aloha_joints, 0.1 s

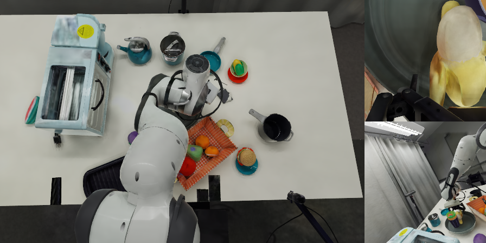R joints -1 43 -14 -94 12 134 59, 663 -153 29, -3 -1 -100, 98 21 -3, 88. Camera 387 -101 920, 20 -1 -98, 0 -100 1
[-0.011, 0.748, -0.246, -1.632, 0.203, 2.338, 1.024, 1.00]

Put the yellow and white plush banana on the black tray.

[-0.028, 0.749, -0.227, -1.643, 0.224, 2.378, 0.995, 0.55]
